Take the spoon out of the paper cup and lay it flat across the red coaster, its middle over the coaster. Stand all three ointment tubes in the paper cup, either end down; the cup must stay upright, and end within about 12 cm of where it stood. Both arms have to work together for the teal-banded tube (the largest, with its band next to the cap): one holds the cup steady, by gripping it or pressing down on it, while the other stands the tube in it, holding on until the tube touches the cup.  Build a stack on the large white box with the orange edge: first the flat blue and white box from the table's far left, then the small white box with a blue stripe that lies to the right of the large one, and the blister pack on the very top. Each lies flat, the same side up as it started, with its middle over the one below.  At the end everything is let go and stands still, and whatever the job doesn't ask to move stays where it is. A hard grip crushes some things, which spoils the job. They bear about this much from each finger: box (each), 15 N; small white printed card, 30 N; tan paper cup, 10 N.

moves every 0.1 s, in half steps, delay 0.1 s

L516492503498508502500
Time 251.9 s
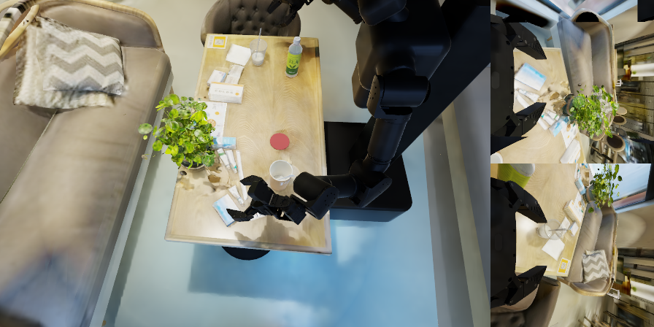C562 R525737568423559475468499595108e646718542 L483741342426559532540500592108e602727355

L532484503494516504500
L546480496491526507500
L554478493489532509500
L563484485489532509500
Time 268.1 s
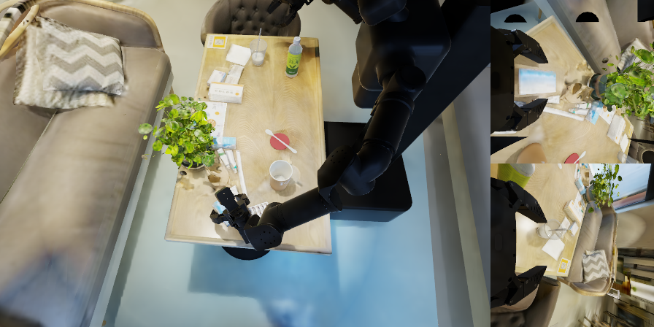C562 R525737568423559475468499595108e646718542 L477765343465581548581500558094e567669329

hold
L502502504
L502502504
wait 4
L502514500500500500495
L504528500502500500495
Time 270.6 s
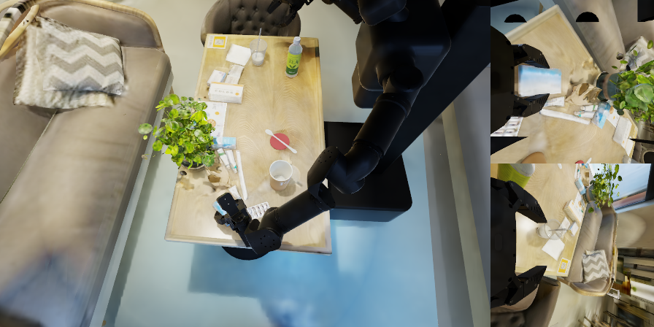C562 R525737568423559475468499595108e646718542 L478776343466580549581499558068e563677333

L500500500500500500495
L500500500500500500495
L500460500500500500506
L500420500
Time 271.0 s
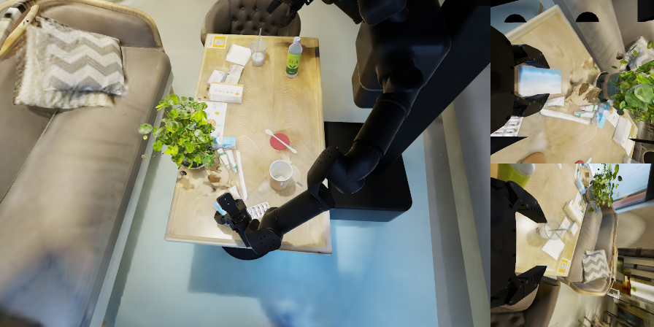C562 R525737568423559475468499595108e646718542 L478775343467581549581499558068e564676333

L490430499
L490470505
hold
hold
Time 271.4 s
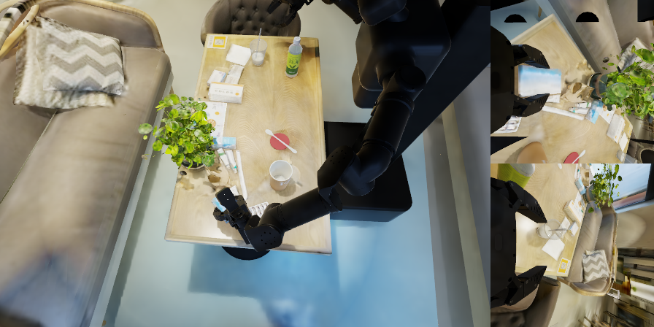C562 R525737568423559475468499595108e645718542 L478766343466580549581499558068e567669329

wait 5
R489498487499492494500 L498494518504498498500
R476496472499486486500 L497488536506496496500
R464488457501480484500 L495484559508496497500
R461482447503476484500 L494484569510496497500
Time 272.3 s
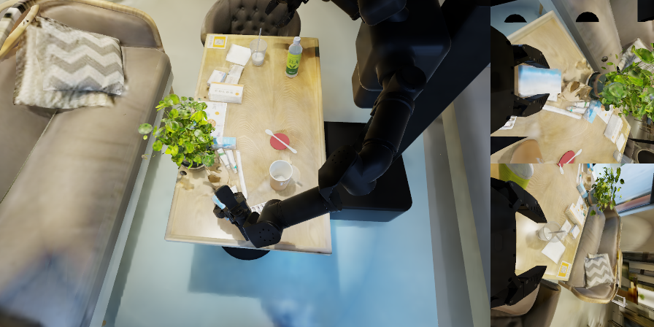C562 R522737565429563470462502593108e641715548 L477765347466580550580496560068e567668328

R459482441503476486500 L498486576510496495500
R459484439503476488500 L499486578508496495500
R461488439503476488500 L501486578506496498500
R459492439503478488500 L503488580506496498500
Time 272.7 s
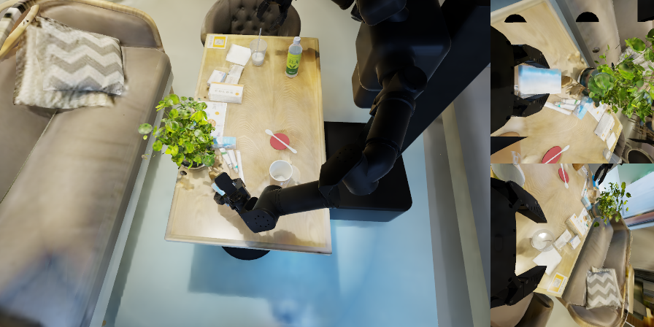C562 R514734553442571460448505585108e629709560 L477763361467579552577491563068e568665328

R457498439505478490500 L505488580506496498500
R457500441505480492500 L506490576506496498500
R455508446505480492487 L506490576504496498500
R453514448507480491487 L508492576502496498500
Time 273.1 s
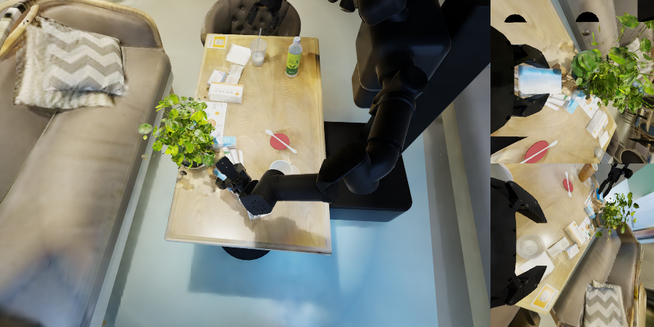C562 R506734541454576454436507577107e615703567 L478762375466578553574488566068e568663327

R454518450507480493489 L509490580504498498500
R450522452508480495494 L509490580504498498500
R448528456510482495500 L509492578502496500500
R450528460510482495500 L511490579502496500500
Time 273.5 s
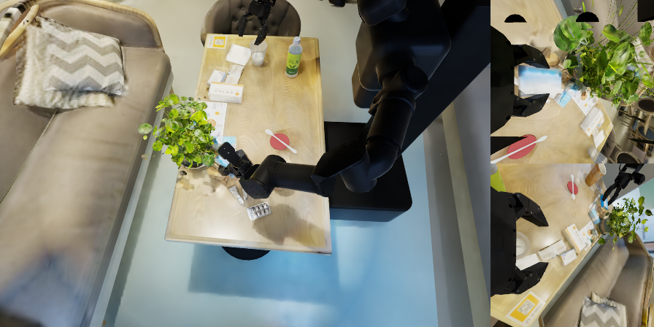C562 R497739531464581453427507568095e601699568 L479761390465578552571486569068e566662328

R449530462510482495492 L511492579502496498500
R447534464510482495492 L509492580500496498500
R447534464510482497493 L511494577500496500500
R445536470512484497500 L513496577502496498500
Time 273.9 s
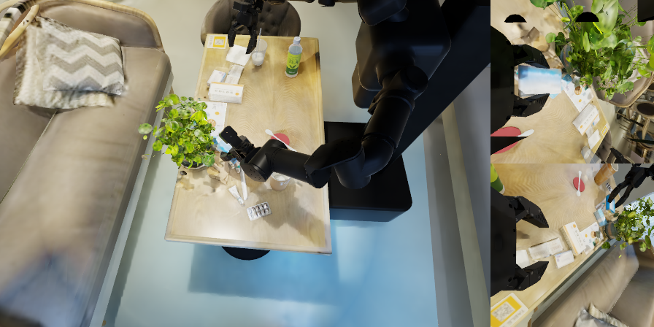C562 R487746524473585455419505558089e587696564 L480759404463578550568486572068e563661331

R445540472512484497500 L511498579502496498500
R445538472512484499500 L509496578500496500500
R446538476514484499500 L509498578500496500500
R444540479518482498500 L507498580500496500500
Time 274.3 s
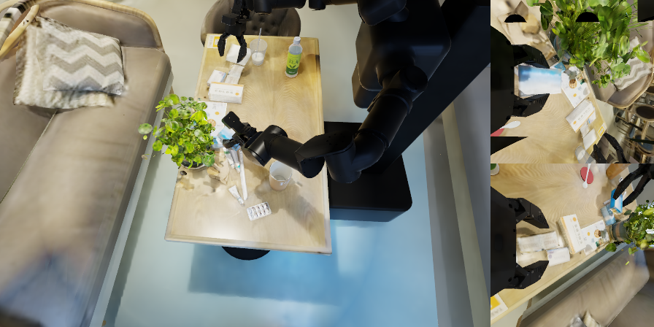C562 R476754519479589460413501549087e574696556 L482758419461578548564486575068e558661336

R444540481518482498500 L505496580500496498500
R448536482514488499500 L503496578498496498500
R453534488510492499500 L499496578498496500500
R455532488508492499500 L501498578500496500500
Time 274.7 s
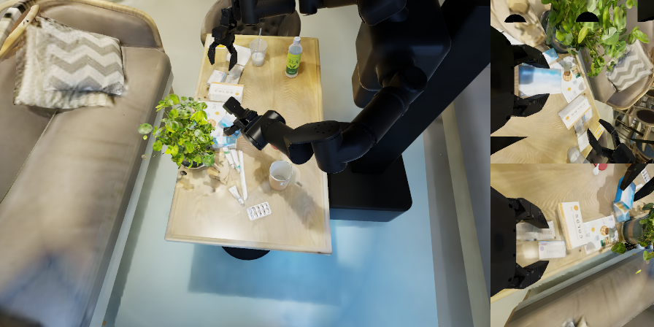C562 R465762516483593468408497539087e563694546 L481758433459579545561487578068e551661343

R471520494 L498500576498494500500
R488508497 L494498575498494502500
R494504502 L494496577498494502500
L494500573498494500500
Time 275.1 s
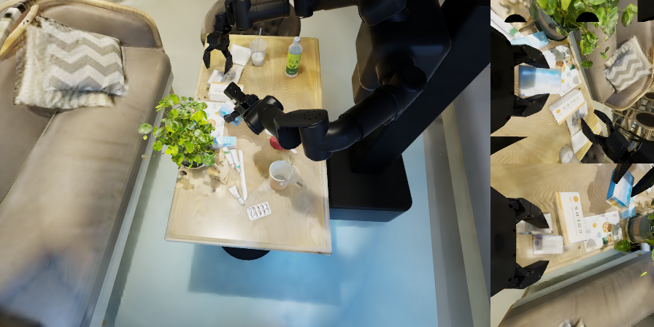C562 R461766515484594470407496537087e558692539 L481757448456580542558490581068e544663353

L490498577498494500500
L488498573498492502500
L486498573498492502500
L488502573496492500500
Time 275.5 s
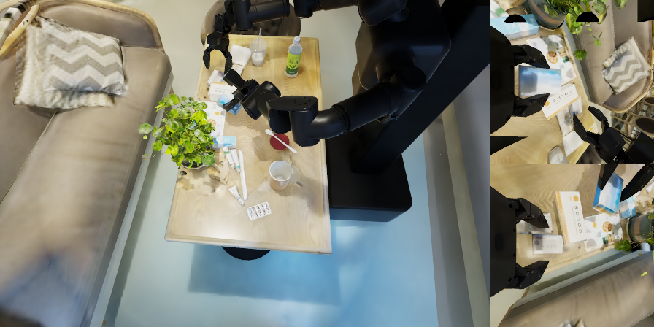C562 R460766515484594470407496537087e558692539 L478756462453580537553492584068e538664366

L484500574496492502500
L484498574496492504500
L482502570494490502500
L483502566496490502500
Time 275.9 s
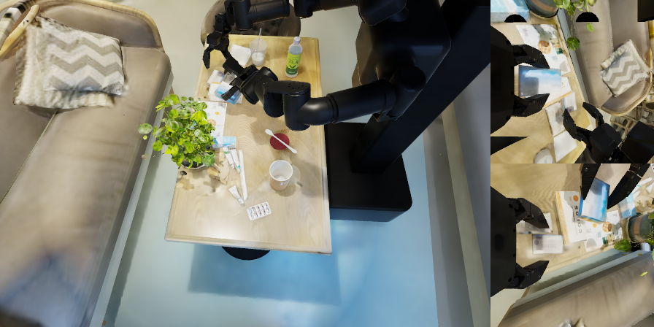C562 R460766515484594470407496537087e558692539 L475756476449580531548497588068e535667380

L490500545498494502500e500526544
L491508533498496500500e503528534
L491512533500496500500
L495510535500496500500
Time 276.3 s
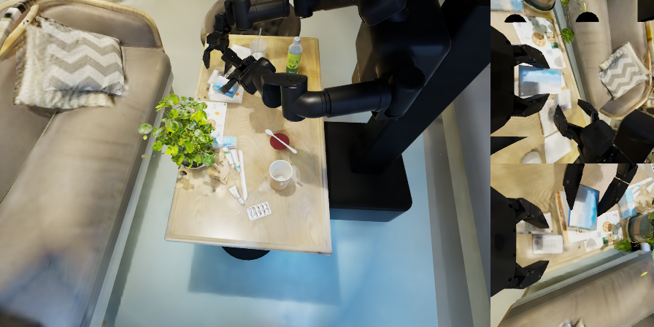C562 R460766515484594470407496537087e558692539 L472757485447580527544499590068e534670390

L496508520
L499510512
L501516508
L503518510e504528506
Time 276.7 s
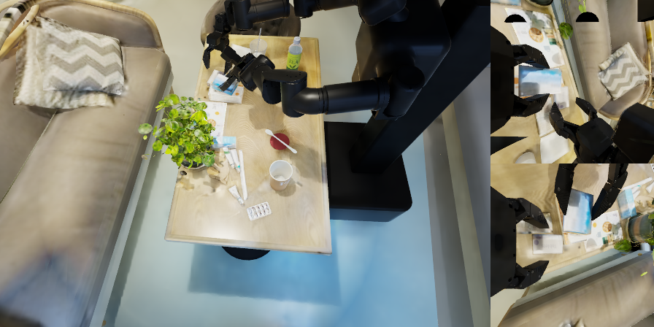C562 R460766515484594470407496537087e558692539 L471758488446580526543500590068e535672395

L501516510e506530503
L502512506
L500510502
L502512502
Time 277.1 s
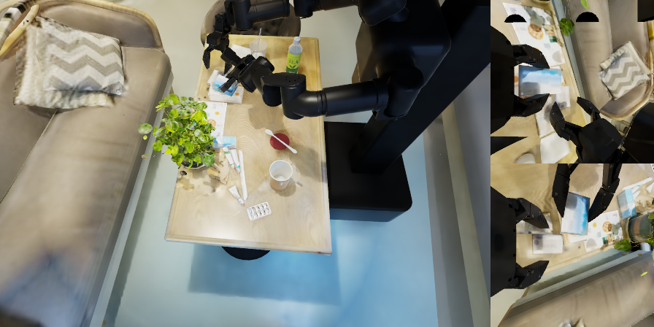C562 R460766515484594470407496537087e558692539 L471761489446580526543500590068e535676396

L504514504
L504510506500500500520
L502506506500500500520e504514502
L502504504500500500516e502512500
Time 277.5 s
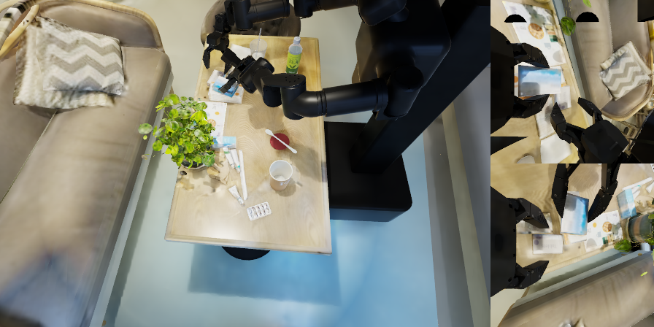C562 R460766515484594470407496537087e558692539 L471762489446580525543500590077e536677396

L504504502502500498507
hold
hold
L502502502
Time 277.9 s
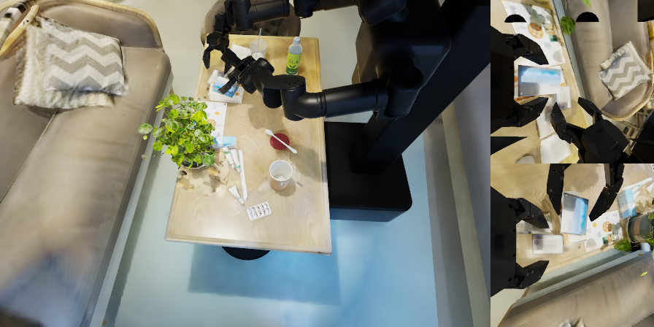C562 R460766515484594470407496537087e558692538 L471762489446580526543500590088e536677396

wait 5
R500514496500500500495 L504472498
R499528494500500500495 L508442495
R501540492500500498493 L507428489498512504500
R501546492500500498494 L511436485494522504500
R501538494 L512456473490530505500
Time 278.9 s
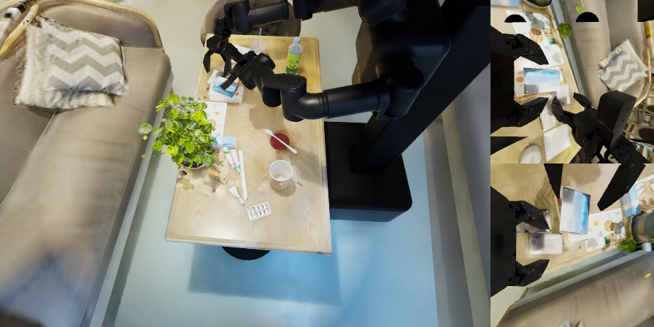C562 R460771513484594470407496536082e557693536 L474753488448581528548501588088e535672391

R504528496 L513468469491536507500
R502518498500500498493 L514478451489538507500e501466446
R502512498500500498495 L517480444487538507500e505466443
R500504500500500500493 L519482442489536507500
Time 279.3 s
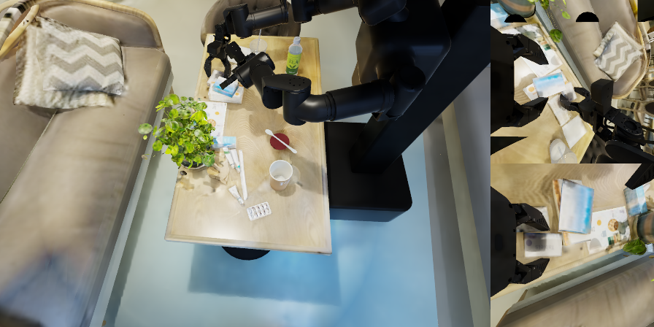C562 R460777512485594470407497536077e556694533 L477748480453581535569509572088e534664381

R500500500500500500493 L523482440489536507500
R502500500500500500493 L522488432486534505500
R502500502500500500493 L522488432486534505500
R502502502500500500493 L520492430486532505500
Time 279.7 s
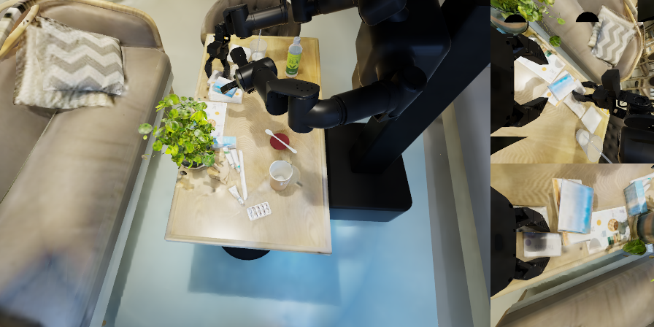C562 R460777512485594470407496536069e556694532 L482746468460583540585516551088e537657370

R502502502500500500493 L520494428486530505500
R502500500500500500493 L520496430488530505500
R502500500500500500493 L518496430488530505500
R500502500500500500493 L518498428488528503495
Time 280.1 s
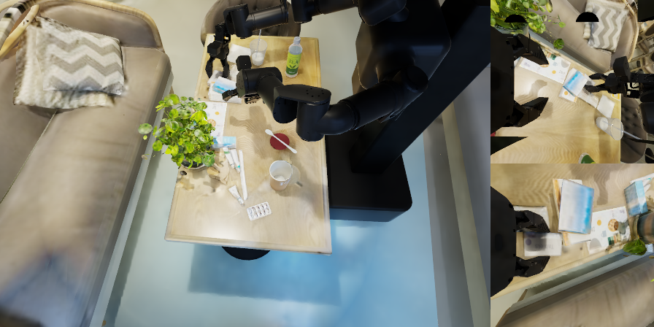C562 R460776512484594470407496536062e556694533 L487745454467585541593523528088e541651360

R500502500500500500493 L516498430488526503495
R500502500500500500495 L516500428488526505493
R502502500500500500495 L516500430488528503495
R502500500500500500506 L516502428488526503500
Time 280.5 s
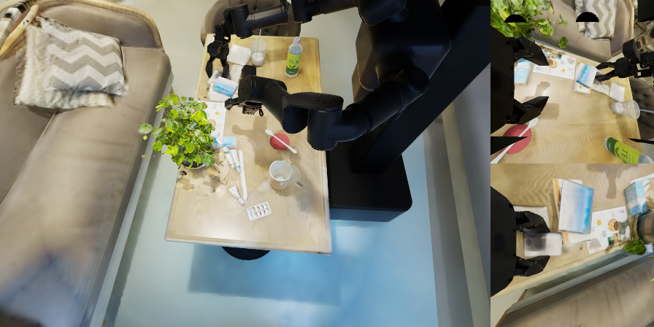C562 R460776512484594470407496536061e556694533 L491745440474588540596526506082e546648351

R502500502 L512502429488526503500
R503472512 L514506431488526503500
R504444522 L512506433488524503500
R496450518 L508504457494514501500
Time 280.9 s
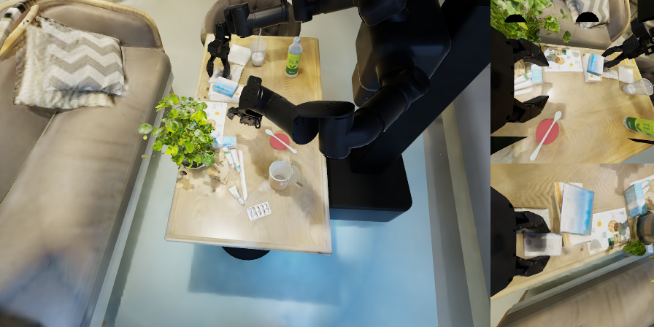C562 R461774514485594470407497536061e557694535 L494746426480591537595527485081e552646344

R495444508498502502500 L505502465494512502495
R498432504496504502500 L505502459492516503495
R495416506494504504500 L506504451492518501494
R496448504 L499502470496510502500
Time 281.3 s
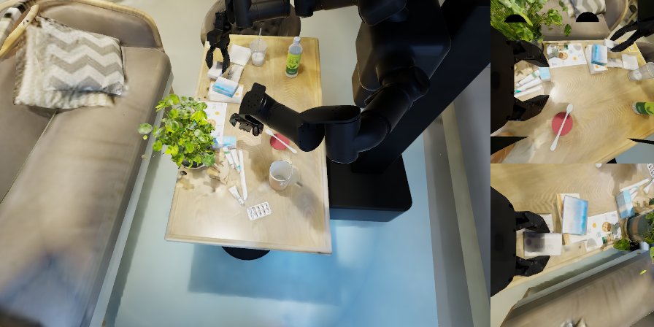C562 R461763516484594469408497538061e559692540 L496748418484592534592527472076e555645341

R499450490494506504500 L501504464494510502500
R508438475490512505500 L506506451492518503500
R506440473490510505500 L504506451492516501500
R517462462494508502500 L504508448490518501500
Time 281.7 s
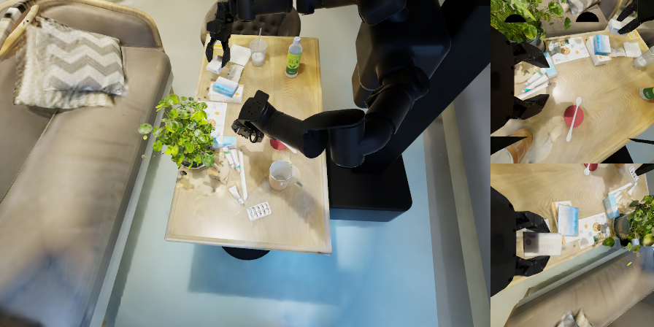C562 R462752514480592466410497544061e561692544 L498749410487594532588526461074e558645338

R528474445498508500500 L505508437488524503500
R530482433500504500500 L506512427488526503500e518512478
R528490429500504498500 L508514427488526501500e517514483
R528502429502504498500 L508516429488526501495
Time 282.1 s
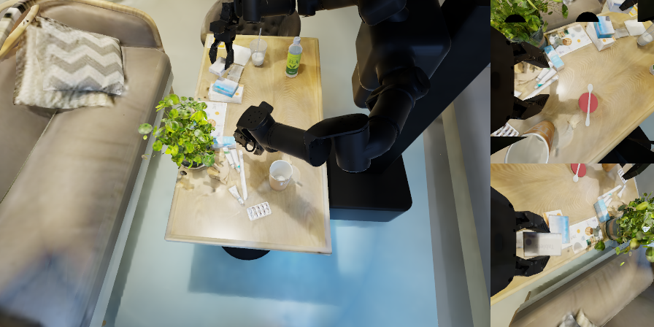C562 R467748504479592466413498550061e562694543 L500751397491596526579523443074e560646335

R526506428504502498500 L508518429486528501495
R523508436506502498500 L510518427486528499495
R519508442508504497500 L508518427486528499500
R509504463506502498500 L508522427484528501500
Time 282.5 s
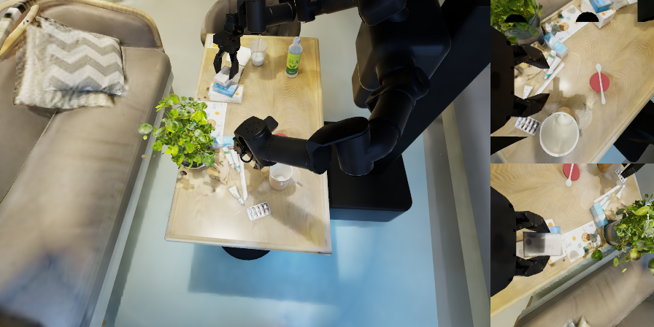C562 R472751492480593470415499553061e560697538 L502754383495598518565517426069e561647334

R502500478 L510522429484530499500
R498498496 L512522433484532499500
R498496498 L510522431484532499500
R498496498 L512524433488528497500
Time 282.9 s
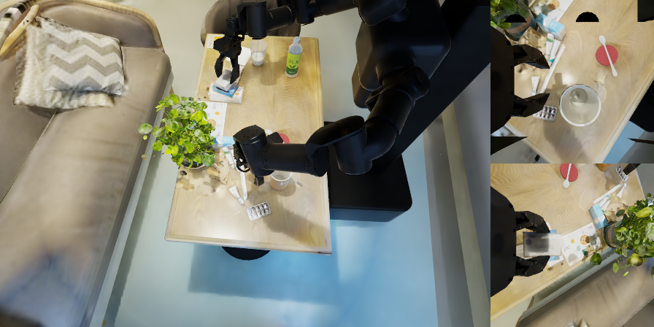C562 R473752488481594472415499553061e559697535 L504759369498600508546508412068e560648335

R498496498 L510526431490522499500
R498496498 L512526433490518499500
R498496500 L515526439494508499500
L513524445
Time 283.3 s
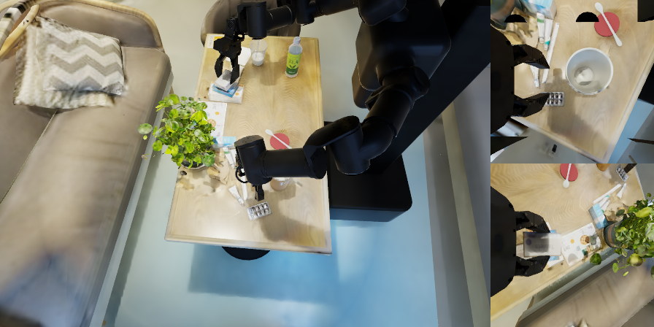C562 R473752488481594472415499553061e559697535 L507764355500600500532501405068e559649335

L512522451
L509518459
L508512471
Re501508492 L506510477
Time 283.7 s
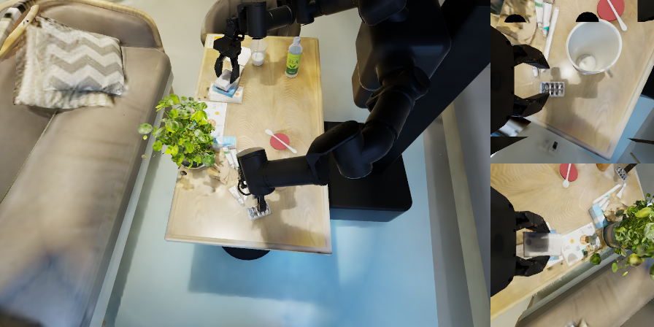C562 R473751487481594472415499553061e559697534 L509768347500600500532500405068e561651333

Re501508490 L506510481
R504504496 L506512481
L505510486
L505508488
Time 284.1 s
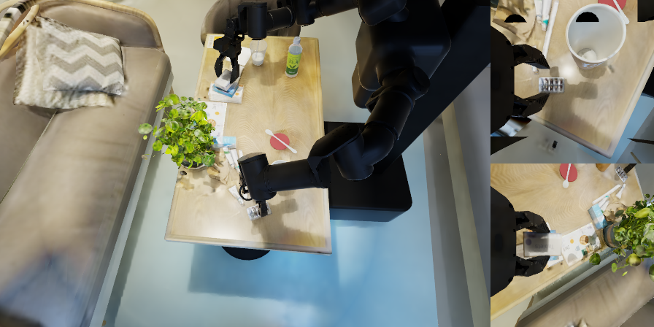C562 R473751487481594472415499553061e559698534 L510770343500600500532500405068e561652333

L505506488
L505508488
L503508488
L503506490
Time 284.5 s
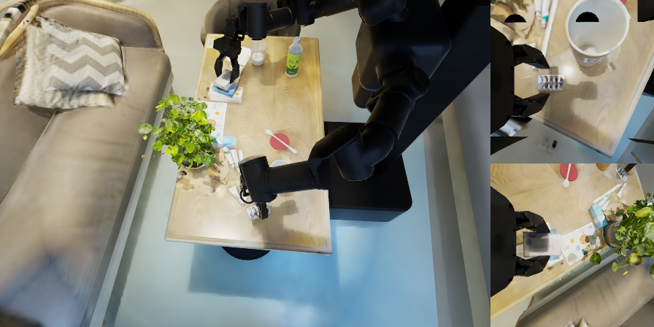C562 R473751488481594472415499553061e559698534 L510771341500600500532500405068e562653333

L501502494
hold
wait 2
R500508498 L504516498
R500518498 L504530498500496500500
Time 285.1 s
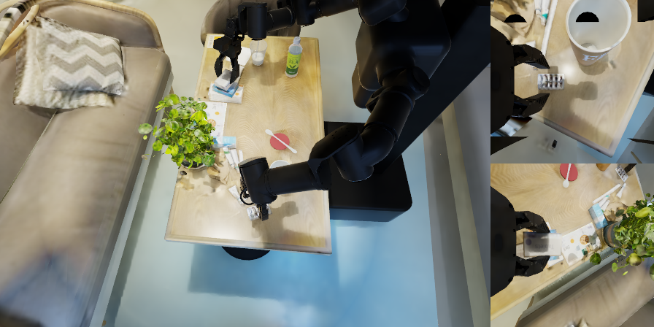C562 R473751488481594472415499553061e559698534 L510772340500600500532500405068e561654333

R502524500 L504536498
R502522502 L500536500
R500518502 L498530500
R500512500 L498522500
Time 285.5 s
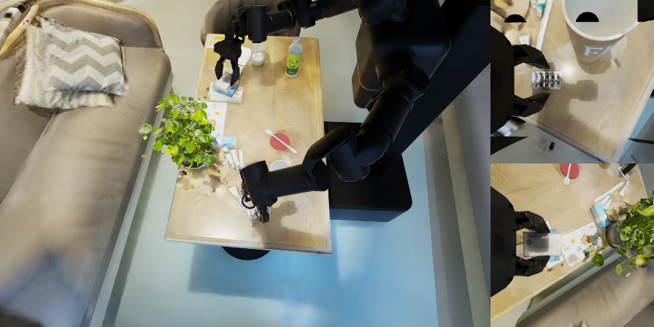C562 R473755488481594472415499553061e560700533 L511779340500600500534500406068e560656334

R500506500502502500520 L496510500500500500495
R500502500502502500520 L496502500500500500495
R498500500500500500516 L496500502500500500490
R498498502500500500507 L498500504500500500490
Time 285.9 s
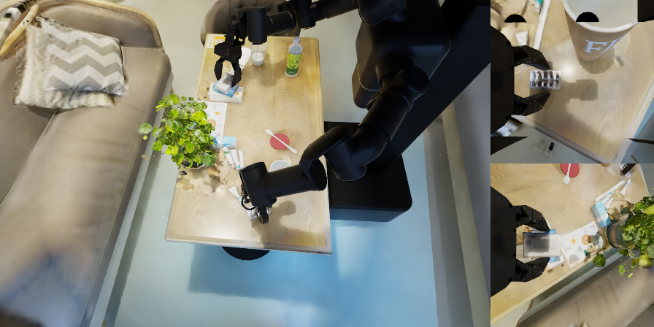C562 R474757487481594472415499553076e560701532 L511781339500600500534500406065e559658335

R498498502 L498502504500500502490
L500502502500500500490
L502504502502500500490
L502504502502500500490
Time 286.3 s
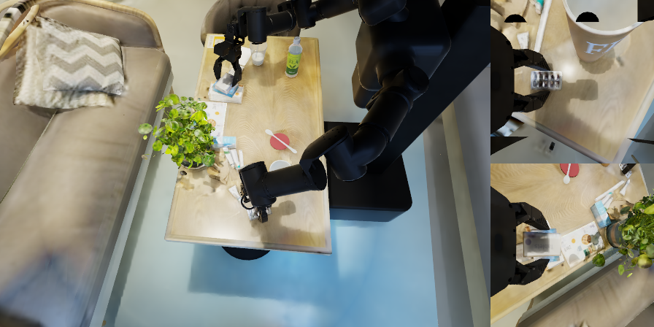C562 R473756487481594472415499553080e560701532 L511780340500600500534500406056e559657335

L502506504500500500490
L502502504500500500490
L502502504500500500495
L502502504502500500495
